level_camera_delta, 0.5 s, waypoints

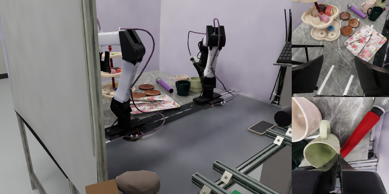R 377 499 1641, -18 94 30, 88 1 48, 5. L -228 333 1264, 37 34 86, 92 0 -39, 85. Camera 583, 0 36 93, 100 0 0

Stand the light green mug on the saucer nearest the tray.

R508448493502500500495 L500500500500500500501
